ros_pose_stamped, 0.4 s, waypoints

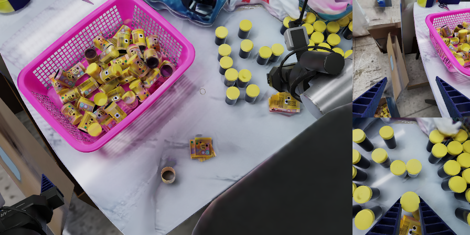R 315 -409 50, 51 -25 -82, -43 -90 1, 30. L 424 210 130, 77 -20 -60, -18 -98 9, 94. Camera 143 43 899, 26 -20 -94, -61 -79 0
right_pose: {position: {x: 0.3148, y: -0.4087, z: 0.0498}, orientation: {x: 0.930, y: -0.210, z: 0.292, w: 0.069}}
right_gripper: {position: 0.0303}
left_pose: {position: {x: 0.4237, y: 0.2099, z: 0.1297}, orientation: {x: 0.892, y: -0.063, z: 0.440, w: 0.081}}
left_gripper: {position: 0.0935}

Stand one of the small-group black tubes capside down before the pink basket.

right_pose: {position: {x: 0.3162, y: -0.3901, z: 0.1213}, orientation: {x: 0.926, y: -0.298, z: 0.231, w: -0.036}}
right_gripper: {position: 0.0189}
left_pose: {position: {x: 0.3908, y: 0.1832, z: 0.1703}, orientation: {x: 0.885, y: -0.036, z: 0.399, w: 0.238}}
left_gripper: {position: 0.0688}
